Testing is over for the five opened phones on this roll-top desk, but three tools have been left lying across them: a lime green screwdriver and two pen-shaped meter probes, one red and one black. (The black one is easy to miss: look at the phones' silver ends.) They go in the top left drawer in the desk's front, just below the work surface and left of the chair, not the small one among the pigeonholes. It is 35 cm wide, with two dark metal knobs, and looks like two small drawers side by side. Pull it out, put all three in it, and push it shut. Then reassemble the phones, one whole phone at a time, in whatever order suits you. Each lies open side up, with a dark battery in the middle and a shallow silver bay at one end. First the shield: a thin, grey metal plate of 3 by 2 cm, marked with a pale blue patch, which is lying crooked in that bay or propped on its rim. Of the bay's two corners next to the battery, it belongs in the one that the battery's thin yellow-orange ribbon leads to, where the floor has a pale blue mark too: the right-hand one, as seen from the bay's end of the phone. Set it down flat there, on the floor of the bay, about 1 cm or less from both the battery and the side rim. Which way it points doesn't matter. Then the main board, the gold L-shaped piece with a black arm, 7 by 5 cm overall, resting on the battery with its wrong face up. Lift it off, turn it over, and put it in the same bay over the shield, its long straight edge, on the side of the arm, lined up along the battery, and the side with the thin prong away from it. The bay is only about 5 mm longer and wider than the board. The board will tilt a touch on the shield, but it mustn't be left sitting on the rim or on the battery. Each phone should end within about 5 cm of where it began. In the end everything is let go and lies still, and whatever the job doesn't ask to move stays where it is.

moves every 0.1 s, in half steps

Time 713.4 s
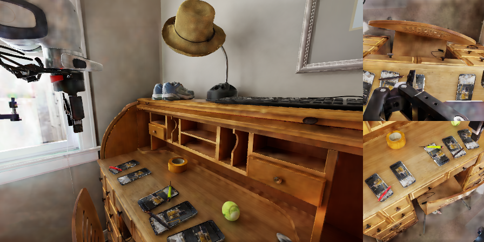C511 R418530362497600505431495572084e325443288

R496506506500500500474
R492514513501500497474
R482532532502500495477
R473548550504502492486
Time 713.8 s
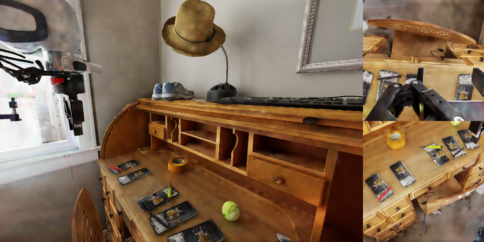C511 R418532364499600505430495572061e325443289

R457570572507504491494
R448584588509504490500
R440598600513506489500
R437604605513506489500
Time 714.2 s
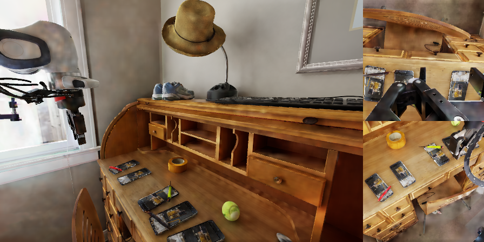C511 R411544377505599509431496572058e326442291

R435608605512506487500
R435608605512506487500
R435608605512506487500
R438608607513508489500
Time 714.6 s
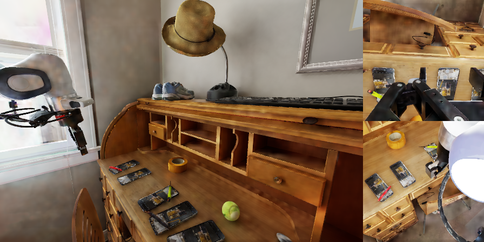C511 R402558391512598515431498573058e330441298

R440610606513508489500
R440610608511506490500
R447606601509506490500
R452602598509504490500
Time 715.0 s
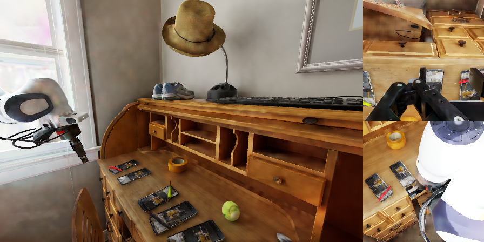C511 R391575407520596521433498574058e339441315

R465588588507506491500
R478568571507504495500
R481564572509506495500
R489548559508504497500
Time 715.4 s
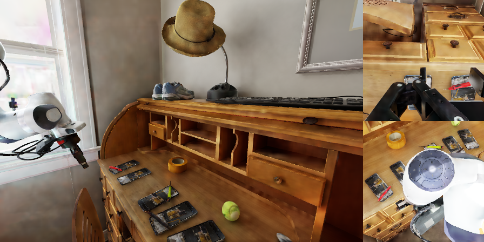C511 R385585416524594523433499575058e348444327

R484558569509506495500
R490546556507504495500
R480564571508504493500
R480584577507504491500
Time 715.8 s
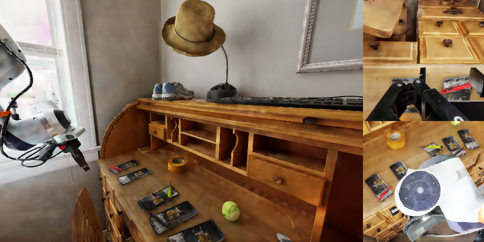C511 R382593423526593526434497575058e355449336

R483602584509504488500
R496620580509504488500
R507628574509504488500
R519632565509502488500
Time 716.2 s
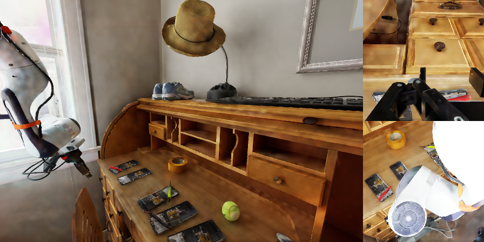C511 R379608432532590529435498576058e359459351

R527632558507502489500
R527628554507502489500
R524624551509502490500
R517610549510500492500
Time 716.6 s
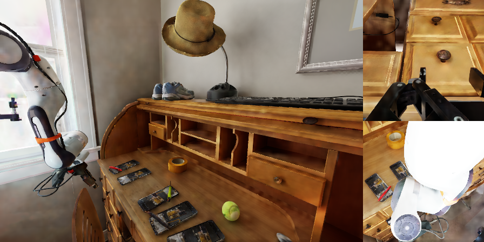C511 R383626436537588530436500577058e364472363

R511596545509500495500
R509570537507500495500
R509550531505500496500
R507526525
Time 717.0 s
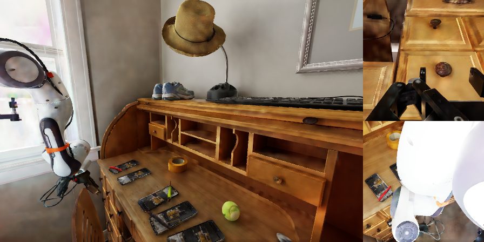C511 R383637440539586532436501577058e367482369

R505512520
R505502515
R504500511
R503500509
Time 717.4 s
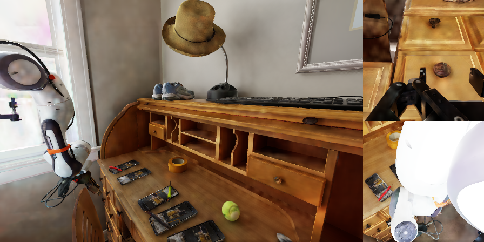C511 R384638441539586532436500577058e367483370

R503500508
R502500506
hold
hold
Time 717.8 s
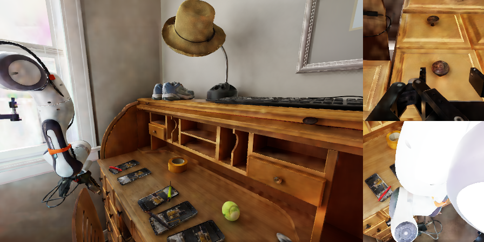C511 R384637442540586533436500577058e367483370

hold
hold
hold
hold
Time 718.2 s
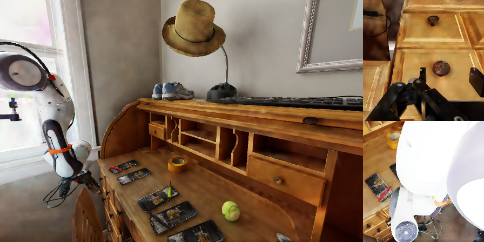C511 R384638442540586533436500577058e368484370

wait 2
R503504501
R505508502
R513520508
R520532514
R526540519
R528546520
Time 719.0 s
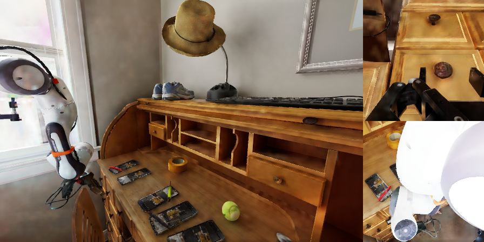C511 R387641443540585533436499577058e369487371

R525540517
R520532514
R510520511
R505510509
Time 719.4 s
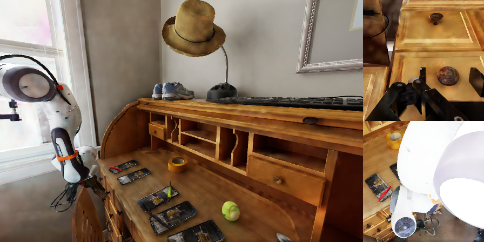C511 R390645445540585533437499578058e371492373

R502504506
hold
hold
hold
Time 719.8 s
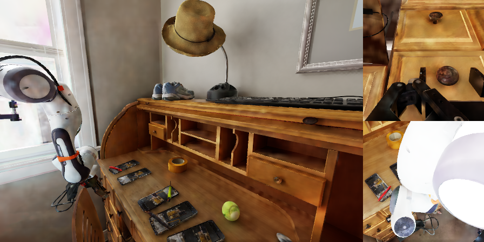C511 R390646446540585534437499578058e371492373

hold
hold
hold
hold
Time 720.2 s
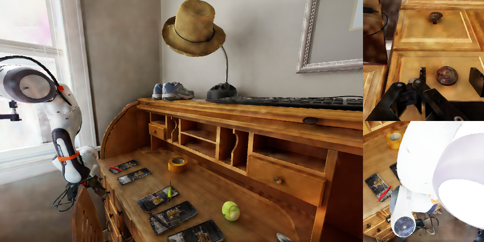C511 R390646446540585534436500577058e371492373

R499502498501500502460
R501502497501502502460
R501500497500502500460
R502500499500502500460
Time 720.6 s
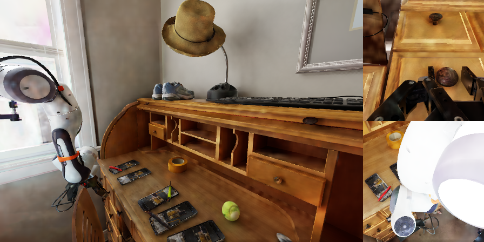C511 R390646446539586533436500577035e371492373

R502500499500502500462
R500500500500500500469
R497500497500500500468
R494500496500500500468
R480500486497500503490
R468498475496500506490
R444500454493500509490
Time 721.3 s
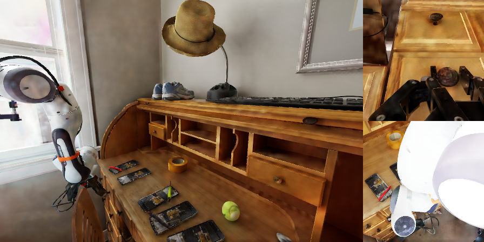C511 R390646446539586533436500577032e371492373

R420500435489500512490
R396500414487502517490
R380500400483502519490
R371500393484502520490
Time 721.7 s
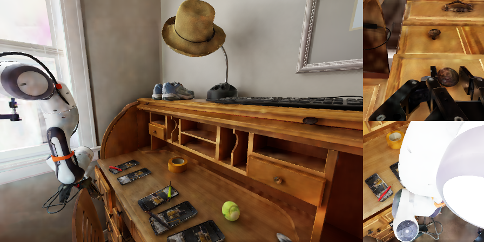C511 R382646439535589530436500577032e370489372

R369500391482502521490
R369500391484502520490
R371500393484502520490
R371500393484500520490
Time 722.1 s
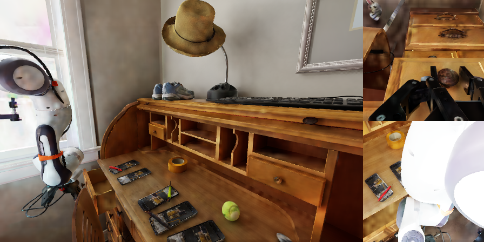C511 R368646428529593525436500577032e369485370

R371500393482502521490
R374500394482502521490
R374500396484502520490e497480491
R387500406485500518490e499486492
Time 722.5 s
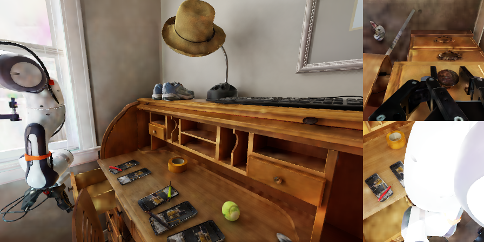C511 R355646417522596519436499577032e367483370

R401500416486502515490
R431500443489502512490
R458500466492502507490
R480500484494502506490
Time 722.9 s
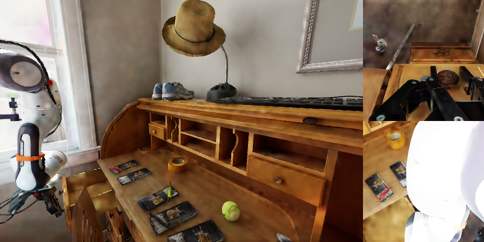C511 R349646411518597516436499577032e367482369

R491500493496502506490
R491500493496502506490
R491500493
R491500493
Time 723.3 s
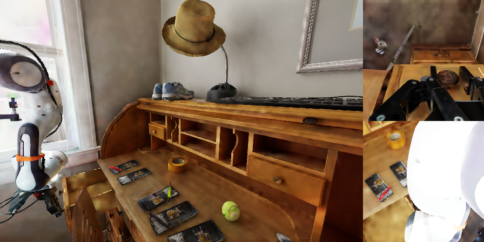C511 R348646411517597515436499577032e368482369

R491500493
R491500493
R491500493
R491500493
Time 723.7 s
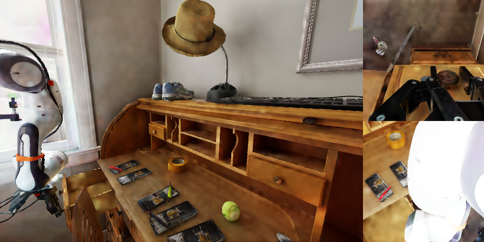C511 R348646411516598514436499577032e368482369

R491500493
R491500493
R491500493
R491500493
R491500493
R492500494
R492500494
R492500494
R492500494
R494500494
R494500494
R494500494
R492500494
R494500494
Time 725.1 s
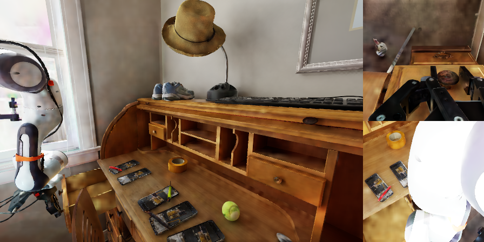C511 R348646411516598514437499577032e368482369

R494500496
R494500496
R494500496
R494500496
R494500496
R494500496
R494500496
R494500496
R494500496
R494500496
R494500496499498498517
R494498496499498498517
R495498498499498498517
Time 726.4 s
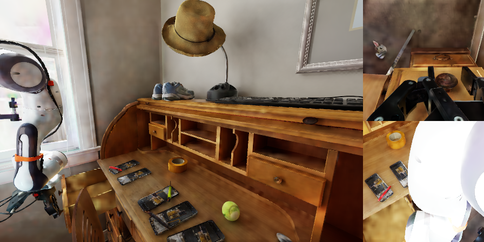C511 R346646410514598513436499577042e368482369

R504498501501498497510
R515492505
R517486507502500495500
R514466504
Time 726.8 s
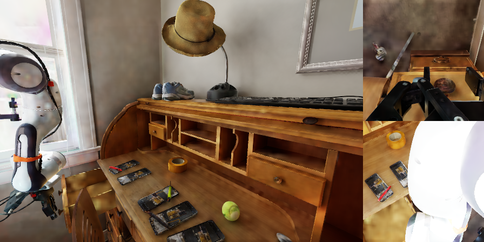C511 R345646409514598513436499577049e368482369

R511446500
R508406499499498498500
R508372499498498501500
R513338500496498501500
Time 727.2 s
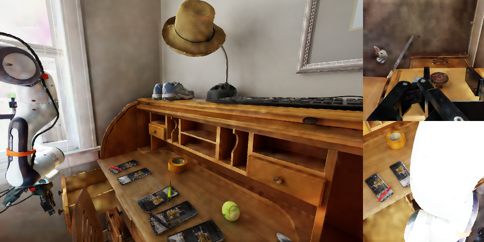C511 R343638410510599510437499578049e366475364

R520316495496498501500
R531326498498488501500
R533366491499486498500
R541384490497480497500
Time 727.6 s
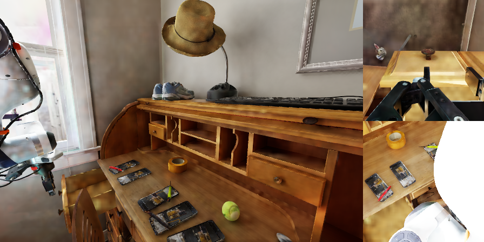C511 R344618413507599509435497576049e361460352

R535422486497484497500
R549440506496464495500
R548462504495468493500
R562464527496450495500
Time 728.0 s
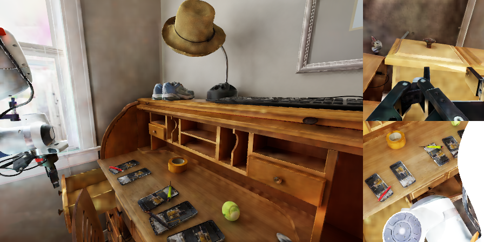C511 R347609414503600509426496567049e361454343

R581472550494430496500
R601476577494410496500
R612486594494398496500
R608498604494394500500e608566513
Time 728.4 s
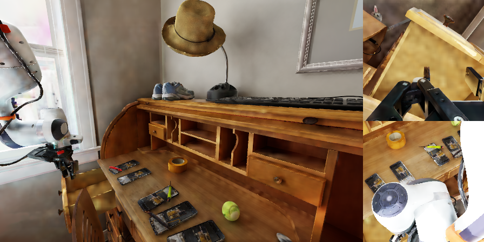C511 R362604423503600509404500527049e370456340

R603504608492392503500e609580521
R600506611491392503500
R601506613490390501500
R601504613492392501500
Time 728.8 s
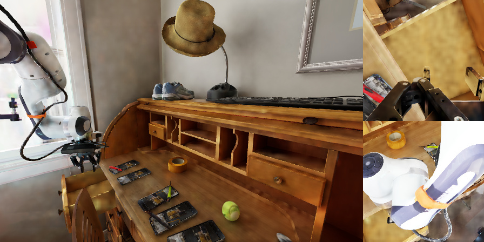C511 R376604437499600505404501471049e383466342

R604504614492392501500
R607504613493392498500
R605506605494400496500
R602508598494408494500
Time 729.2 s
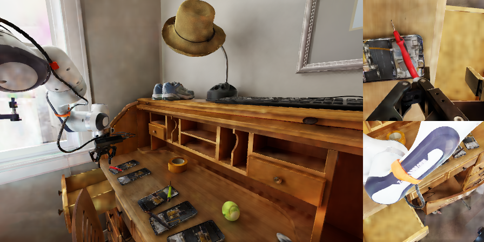C511 R390603451497600502433499426049e392479347

R581512575495430493500
R564510560495448493500
R543510538495470493500e499538532
R531506523495484493500e494522525
